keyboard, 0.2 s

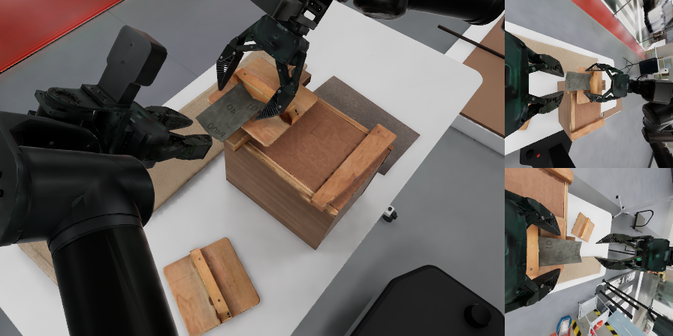R -33 537 450, -55 72 -41, -72 -16 67, 84. L -90 497 370, 46 70 55, 73 5 -68, 39. Camera 780, 0 85 52, 100 0 0

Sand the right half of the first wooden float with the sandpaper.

L> x1
